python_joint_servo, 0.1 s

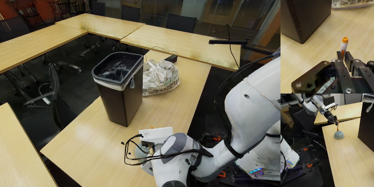R joints 22 17 5 -127 -65 114 -42, 533 65 191, 31 -76 -57, -92 -38 1, 9. Camera 490 424 838, 20 -68 -70, -96 -27 -1
arm.servo_j([0.390, 0.299, 0.088, -2.217, -1.132, 1.986, -0.729])
arm.gripper.move(0.009)

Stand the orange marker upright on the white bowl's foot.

arm.servo_j([0.452, 0.467, 0.089, -2.069, -1.168, 1.874, -0.657])
arm.gripper.move(0.000)
